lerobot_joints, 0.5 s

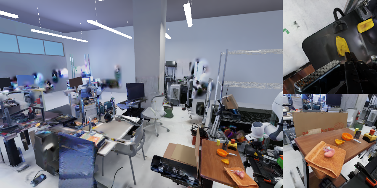R joints -5 7 -25 -161 -56 158 -38, 271 -196 41, -18 -31 -93, -88 48 2, 3. Camera 747 1379 888, 46 -86 -22, -88 -47 0
{"j1.pos": -5.3, "j2.pos": 7.1, "j3.pos": -25.0, "j4.pos": -160.6, "j5.pos": -55.9, "j6.pos": 157.6, "j7.pos": -38.1, "grip.pos": 4}

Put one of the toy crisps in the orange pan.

{"j1.pos": -6.0, "j2.pos": 14.0, "j3.pos": -26.8, "j4.pos": -157.8, "j5.pos": -60.4, "j6.pos": 162.3, "j7.pos": -34.9, "grip.pos": 42}
